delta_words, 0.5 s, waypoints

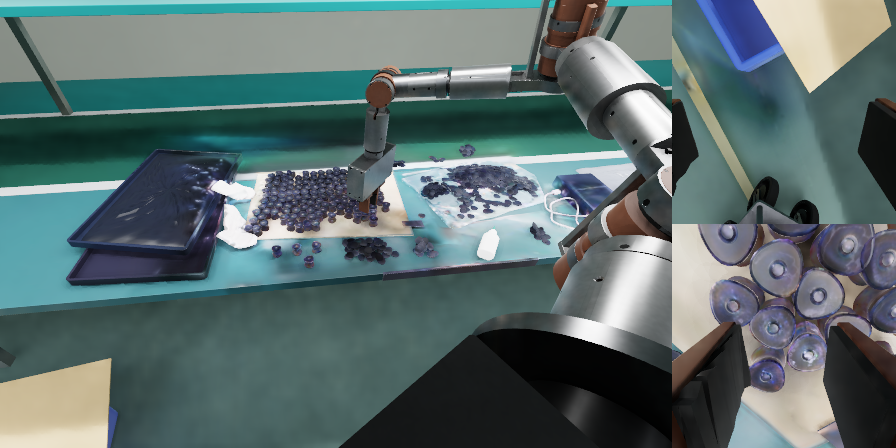R 86 527 642, -1 100 0, 58 0 81, 31. L -658 617 50, -15 97 18, 24 -15 96, 72. Base. Head -35 43. Camera 582, 0 68 73, 100 0 0

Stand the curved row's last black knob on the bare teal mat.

R right 62 down 5 away 30 cw 3 tipright 1 close 1 L right 0 B500500497 E501500
